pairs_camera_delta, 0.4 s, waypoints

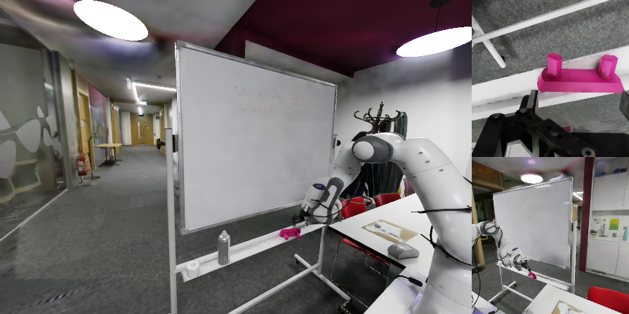R 420 449 1078, -11 84 53, -98 -1 -19, 88. Camera 639, 4 -99 -14

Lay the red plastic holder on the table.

position x=-2 y=+22 z=+29 rotation rx=+2.6 ry=+0.8 rz=-0.2
